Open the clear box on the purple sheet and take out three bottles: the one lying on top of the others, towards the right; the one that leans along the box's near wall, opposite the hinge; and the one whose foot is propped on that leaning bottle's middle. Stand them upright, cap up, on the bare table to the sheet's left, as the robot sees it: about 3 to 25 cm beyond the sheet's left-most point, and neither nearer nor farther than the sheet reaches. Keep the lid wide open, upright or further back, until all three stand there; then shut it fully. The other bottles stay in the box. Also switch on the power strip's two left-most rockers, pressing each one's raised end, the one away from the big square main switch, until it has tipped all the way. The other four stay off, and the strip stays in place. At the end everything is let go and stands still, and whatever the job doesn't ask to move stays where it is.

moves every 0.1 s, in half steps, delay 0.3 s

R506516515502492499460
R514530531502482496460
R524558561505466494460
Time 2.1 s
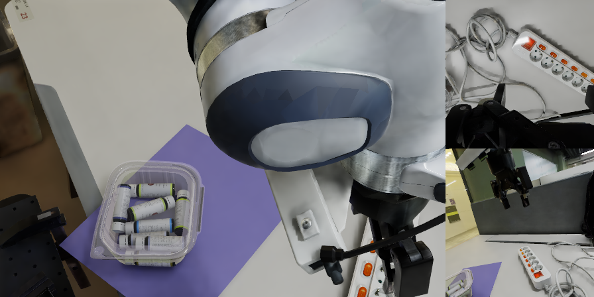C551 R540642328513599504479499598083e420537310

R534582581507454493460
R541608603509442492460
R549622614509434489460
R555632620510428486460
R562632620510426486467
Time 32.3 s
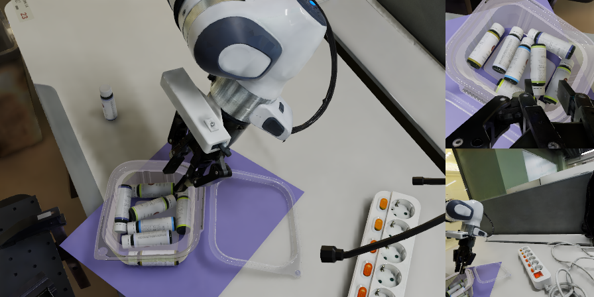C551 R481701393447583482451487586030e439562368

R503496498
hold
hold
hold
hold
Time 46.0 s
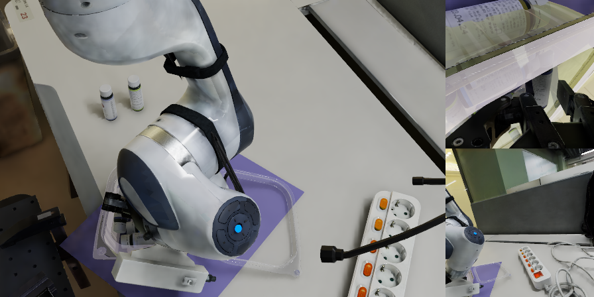C551 R460712389450568553416446490028e454555352

R500510517510502500500
R500510517510502500500
R500510514508502502500
R500508510506500501500
R502504506
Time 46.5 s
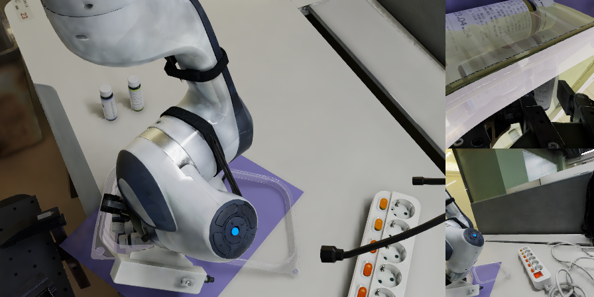C551 R459714390450568554416447489028e454556352

R501504504
R499504503
R501504502
R500504500
R502504499
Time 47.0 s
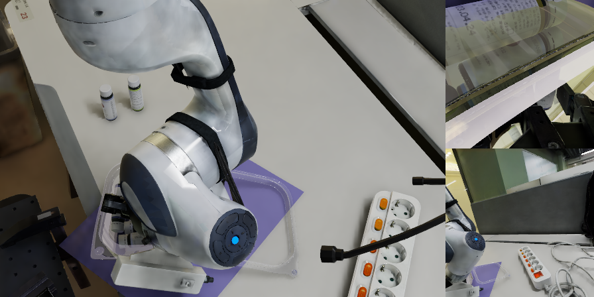C551 R459714391450565556417446488028e456558353

R501504497
R501504497
R501504497
R501504497
R501504497
R501504497498500501471
R501504497498500501471
R502504496497500499474
R505504494497500499477
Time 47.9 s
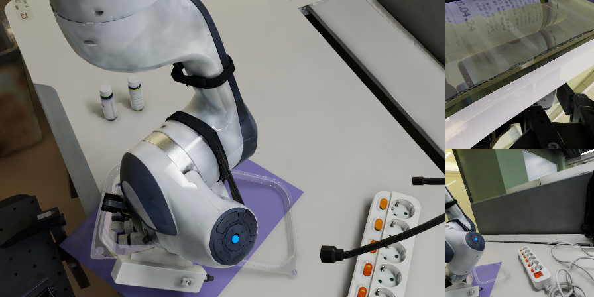C551 R459714392449565557417446487027e456558353

R506486491497502499478
R508466490497502499478
R510448486
R511430485
R515404483
R515386483
R513378484
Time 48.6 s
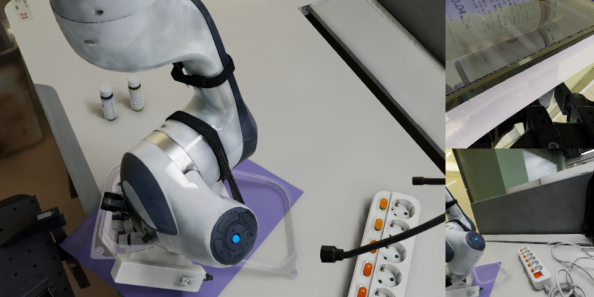C551 R459713392449565556417446487022e456557352

R509378484
R500406483
R493432483
R488456482
R488470482
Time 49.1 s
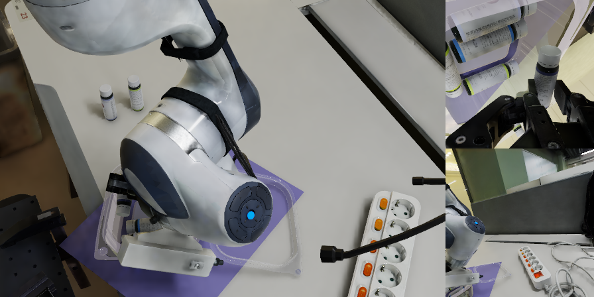C551 R463700392449565556417446487022e450549344

R490476482
R493476483
R495474489
R498476497
R499480503
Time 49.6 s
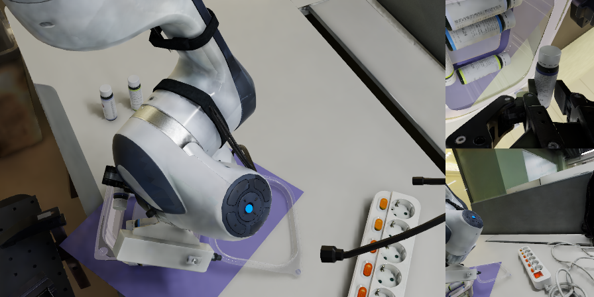C551 R462697391449565557417446488022e446546339

R501488504
R499496503
hold
R502506499
R502508499
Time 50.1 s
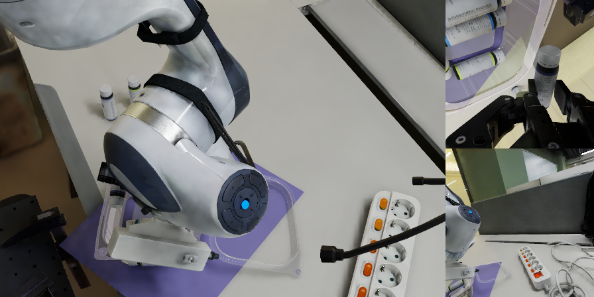C551 R462693389450565557417446489022e443544335

R503508501
R503508501
R503506501
R503506501
R503506501
R504504502
R504502502
R505502504
R502500503
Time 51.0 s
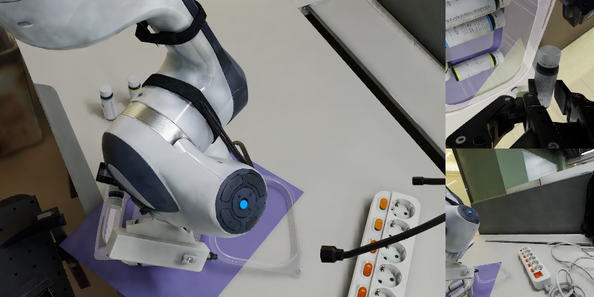C551 R461693389450566556417446489022e443544335

hold
hold
hold
hold
R500498514493504507490
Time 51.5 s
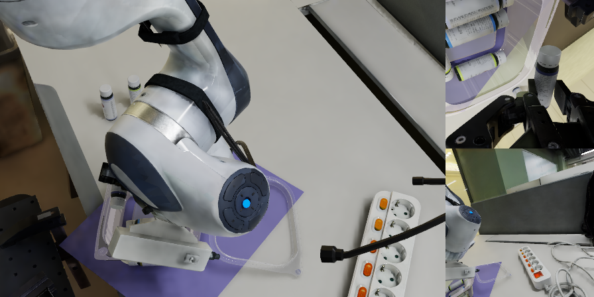C551 R462693389450566556417446489022e444544336

R502496528484510516490
R506496552469518529490
R507496570457524539490
R509496588447530550490
R510498597441534555490
R512500599437536557490
R513504597436538558490
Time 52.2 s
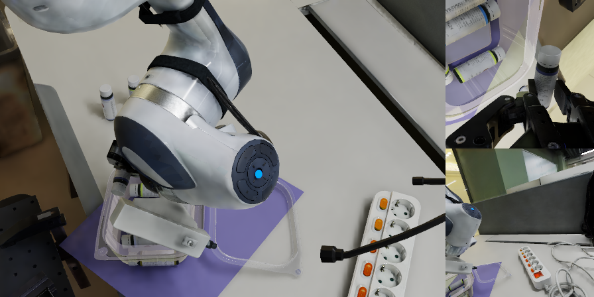C551 R463692396447567552424435505022e444545339

R515504596434538559490
R515504596435538561490
R516504598435538561490
R516506598434538559490
R516506598432536561490
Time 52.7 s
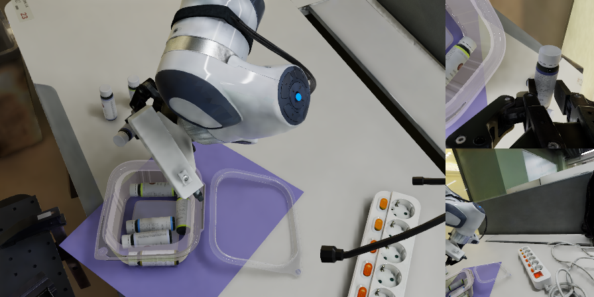C551 R465690415435563542456424547022e448552350

R516504598432536561490
R515504601434536562490
R517502602435536561490
R517502607436538563490
R519500610436540563490e561600533
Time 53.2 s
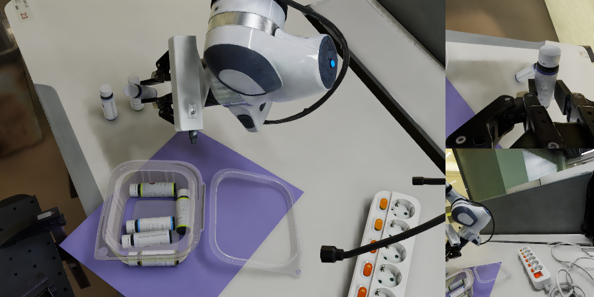C551 R468689432423552536498441581022e455564362

R521520605441540559490e564608529
R523536598446538559490
R518564570461528546490
R513586547476518533490
R508592529489510522490
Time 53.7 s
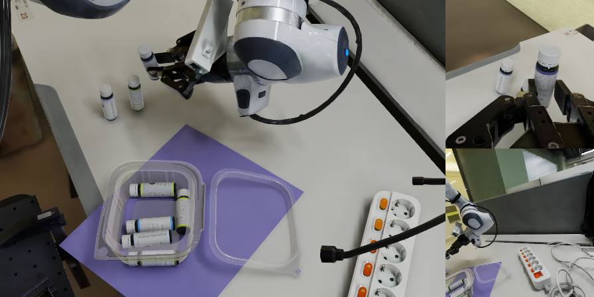C551 R470691450416540537532482593022e462579370

R505586521495508518490
R505550518497506514490
R506518520499506513490
R508500519500506510490
R507492517500506510490
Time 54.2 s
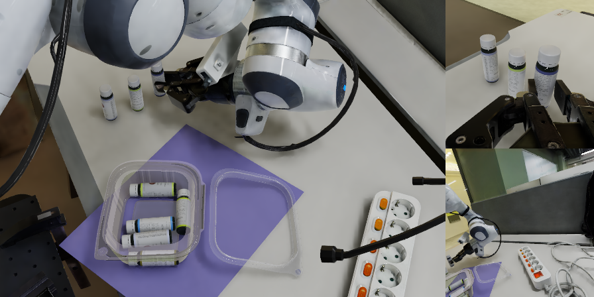C551 R471707455415535538540498591022e468596374

R505496514500506510490
R501502512500506510490
R500508510498506511490
R500512510500506510490
R501508509500506510490
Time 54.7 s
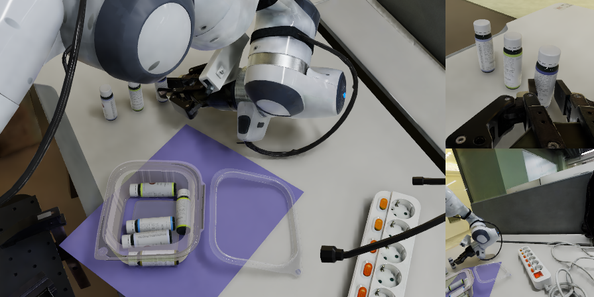C551 R472712456414535538540499592022e469602375

R500508510500508510490
R500508510498508508490
R500508510498508508490
R500508510497506507490
R500508510497506507490
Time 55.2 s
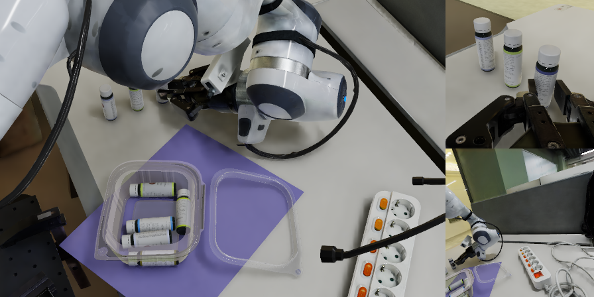C551 R472713456414533538540499592022e470604375

R500508507497506507490
R499508506498504504490
R499508503
R499508503
R499508503
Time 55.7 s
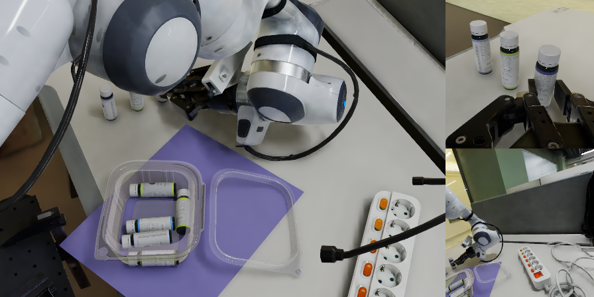C551 R472713457414531540542500591022e471605375

R498508501
R498508501
R498508501
R498508501
R498508501
R498508501
R500504500499500498526
R502500499499500498526
R502500499499500498526
R502496499499500498517
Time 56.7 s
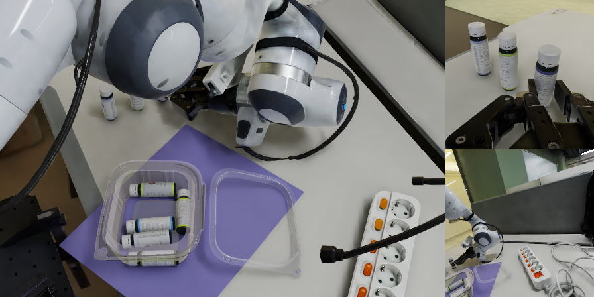C551 R472713457413530541543501590022e471606374

R522478493501500497508
R540464485
R555444477
R561428468
R561388458
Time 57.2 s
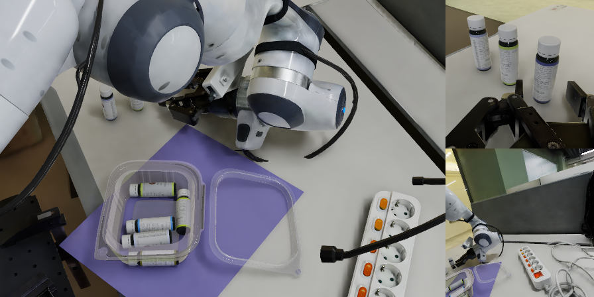C551 R473715457414530541543501590048e471606374

R558358451
R555356410494508499460
R547366371492522496460
R529404323491538497460
R512432291489550495465e467306399
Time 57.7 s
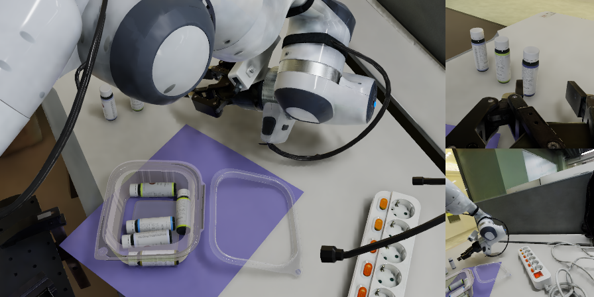C551 R486704454415530544546500589046e474601370

R499454278493558493474e461316389
R486462277493564493484
R480464279494564492493
R480462286495564489500
R486458294495564489500
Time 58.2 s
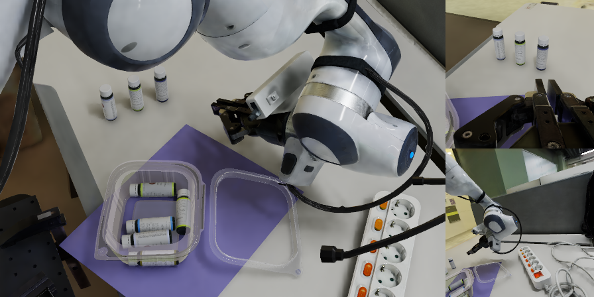C551 R498696425430537561567505574003e474579358

R490456301497564488500
R495458308497564488500
R500460311497562485500
R500472337498554487500
R500486362498548487500
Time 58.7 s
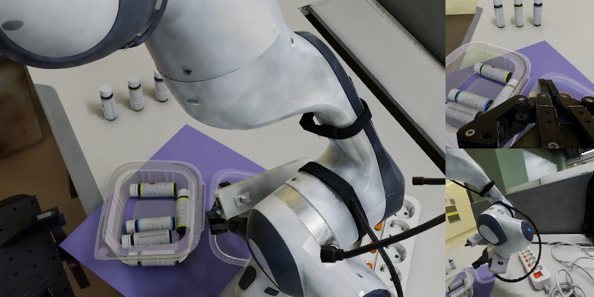C551 R501698384461546580591507541000e471562341

R499516406502534489500e510494447
R497544442503520491500e536524471
R495562472503510493500
R497578488503502493500
R499556498503498493500
